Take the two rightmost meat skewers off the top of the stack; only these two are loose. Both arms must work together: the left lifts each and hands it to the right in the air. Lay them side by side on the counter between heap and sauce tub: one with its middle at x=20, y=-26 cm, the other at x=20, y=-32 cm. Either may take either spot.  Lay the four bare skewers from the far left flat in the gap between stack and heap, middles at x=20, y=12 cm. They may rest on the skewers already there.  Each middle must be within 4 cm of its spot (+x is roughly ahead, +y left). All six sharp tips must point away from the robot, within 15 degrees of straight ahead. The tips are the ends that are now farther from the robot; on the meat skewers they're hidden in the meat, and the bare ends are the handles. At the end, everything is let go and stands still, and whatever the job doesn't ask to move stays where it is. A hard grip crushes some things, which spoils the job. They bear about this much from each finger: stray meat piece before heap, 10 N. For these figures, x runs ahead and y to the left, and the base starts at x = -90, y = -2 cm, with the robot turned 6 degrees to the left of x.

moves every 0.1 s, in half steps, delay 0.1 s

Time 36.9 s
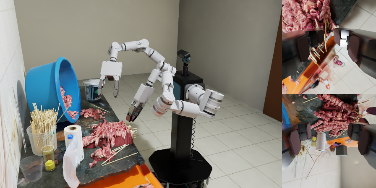C520 R438659680491570429599501489101e506586816 L480696652452586483546541579037e539635597 E500526

hold
hold
hold
hold
hold
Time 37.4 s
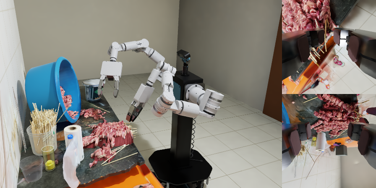C520 R438659680491570429599501489101e506586816 L480696652452586483546541579034e539635597 E500526

hold
hold
hold
hold
hold
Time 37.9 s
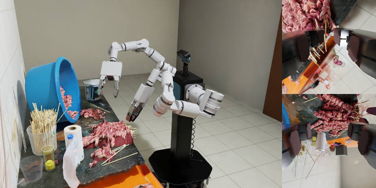C520 R438659680491570429599501489101e506586816 L480696652452586483546541579037e539635597 E500526

hold
hold
hold
hold
hold
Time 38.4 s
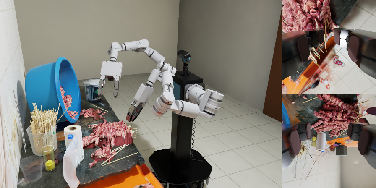C520 R438659680491570429599501489101e506586816 L480696652452586483546541579033e539635597 E500526

hold
hold
hold
hold
hold
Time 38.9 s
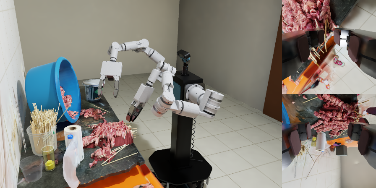C520 R438659680491570429599501489101e506586816 L480696652452586483546541579037e539635597 E500526

hold
hold
hold
hold
hold
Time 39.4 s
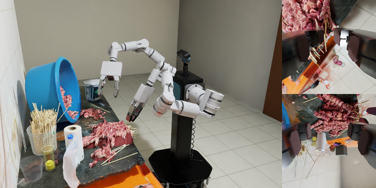C520 R438659680491570429599501489101e506586816 L480696652452586483546541579034e539635597 E500526

hold
hold
hold
hold
hold
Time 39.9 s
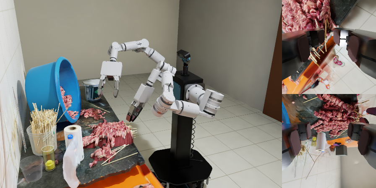C520 R438659680491570429599501489101e506586816 L480696652452586483546541579038e539635597 E500526

hold
hold
hold
hold
hold
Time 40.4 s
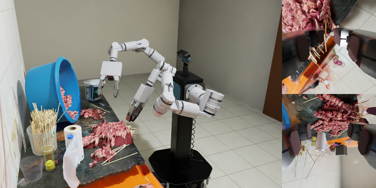C520 R438659680491570429599501489101e506586816 L480696652452586483546541579034e539635597 E500526

hold
hold
hold
hold
hold
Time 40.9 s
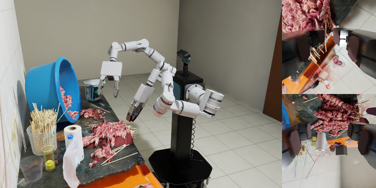C520 R438659680491570429599501489101e506586816 L480696652452586483546541579037e539635597 E500526

hold
hold
hold
hold
hold
